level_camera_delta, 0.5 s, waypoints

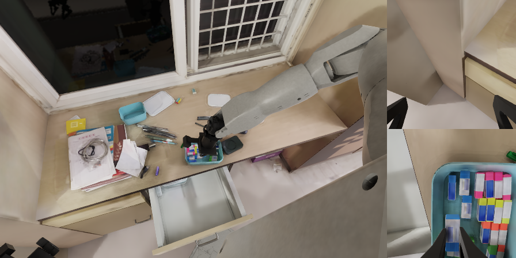R 40 781 372, -25 97 -7, -6 6 100, 14. L -513 712 -9, -69 60 39, 57 12 82, 89. Base. Head -57 57. Camera 866, 0 84 54, 100 0 0

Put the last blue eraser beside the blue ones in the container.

R499506501500500500494 L500500500 B500500500 E500500
